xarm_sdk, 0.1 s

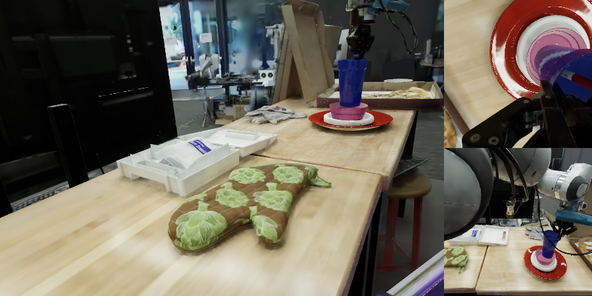R 527 -309 202, -3 5 -100, -8 100 5, 5. Camera -69 587 270, 82 -48 -32, -52 -85 -8
arm.set_servo_cartesian([526.9, -308.9, 202.4, 177.1, -1.4, -175.5])
arm.set_gripper_position(50)

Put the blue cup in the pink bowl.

arm.set_servo_cartesian([522.0, -302.2, 188.7, 175.7, -0.2, -174.1])
arm.set_gripper_position(0)
